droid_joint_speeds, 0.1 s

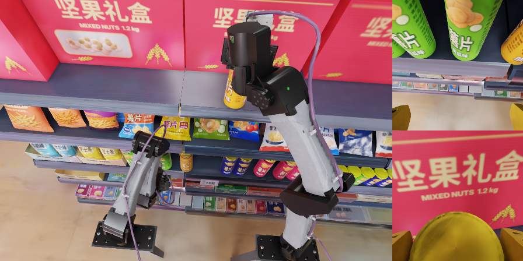R joints 44 112 149 -58 50 16, 407 -62 832, 96 -14 -22, -14 -99 0, 71. L joints -15 159 24 86 -13 -14, 290 240 156, 68 5 -73, 7 -100 0, 83. Camera -85 46 1173, 55 2 -84, 7 -100 2

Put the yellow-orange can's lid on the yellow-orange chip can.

[-0.01, 0.03, 0.01, -0.17, -0.09, 0.00, 0.35, 0.00, 0.00, 0.00, 0.00, 0.00, 0.00, 0.10]
